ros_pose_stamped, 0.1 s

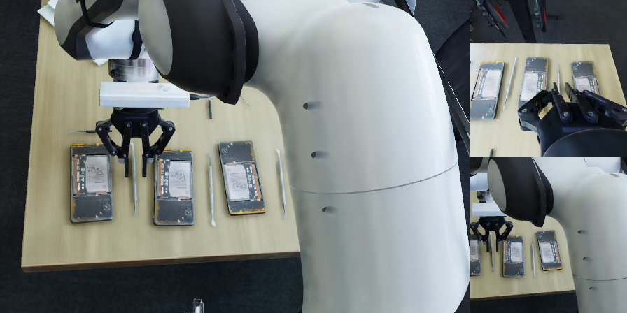R 469 188 31, -56 -3 -83, -5 100 0, 26. Camera -32 211 850, 53 -21 -82, -9 -98 19
pose: {position: {x: 0.4692, y: 0.1881, z: 0.0305}, orientation: {x: 0.023, y: -0.956, z: 0.007, w: 0.293}}
gripper: {position: 0.0262}

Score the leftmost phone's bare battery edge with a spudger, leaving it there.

pose: {position: {x: 0.4686, y: 0.1887, z: 0.0226}, orientation: {x: 0.025, y: -0.956, z: 0.006, w: 0.292}}
gripper: {position: 0.0258}
